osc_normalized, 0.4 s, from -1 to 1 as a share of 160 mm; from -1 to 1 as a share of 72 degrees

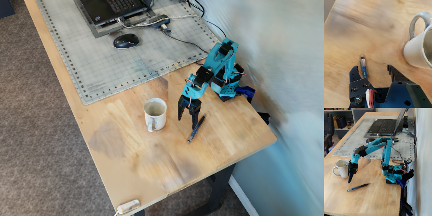R 219 87 71, 42 14 -90, 34 -94 1, 47. Camera 585 578 1024, -28 -50 -82, -87 49 0

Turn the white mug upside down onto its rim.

[0.027, -0.432, 0.103, 0.088, -0.460, -0.240, -0.73]
